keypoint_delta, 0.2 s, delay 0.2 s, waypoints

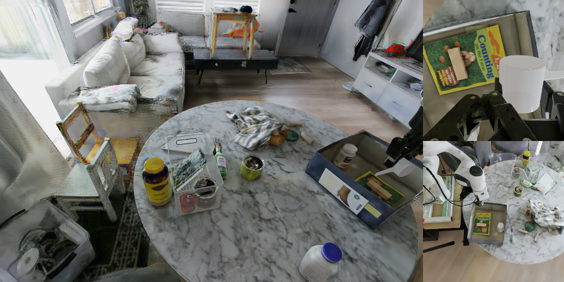R 542 391 407, -4 100 -2, -96 -4 -26, 44. Camera 601, 3 63 77, 100 -5 0

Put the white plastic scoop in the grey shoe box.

R527536529470497494548502515
